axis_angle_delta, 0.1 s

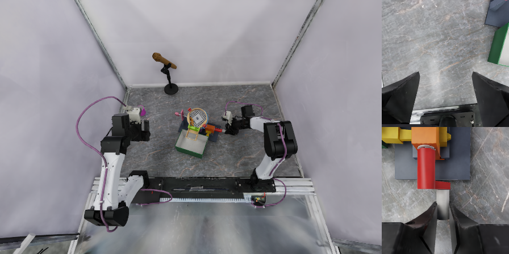R 329 -172 37, 21 72 -66, 95 -31 -3, 18. L 216 293 238, 71 -7 -70, -10 -100 0, 77. Camera -173 0 971, 50 5 -87, 1 -100 -5

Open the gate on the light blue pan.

right position: 2.0 -0.1 3.8; rotation: 0.32 -0.95 0.08 5.2; gripper: 0.0
left position: 0.0 0.0 0.0; rotation: -0.33 0.95 0.01 0.1; gripper: 7.8
